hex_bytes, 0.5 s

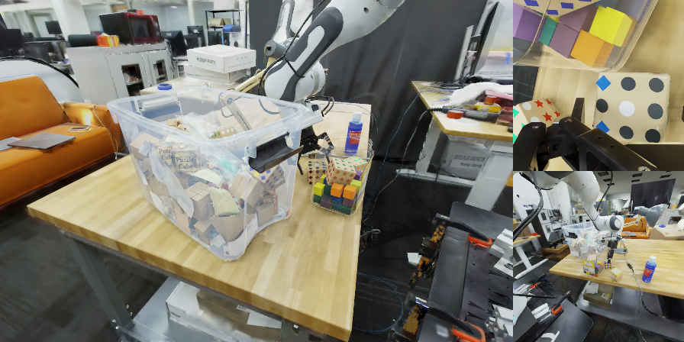R 187 395 703, 37 87 -33, -90 42 10, 88. Camera 433, -1 49 87, 100 2 0

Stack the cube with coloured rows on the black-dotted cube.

7FD7FE7F9800800800000
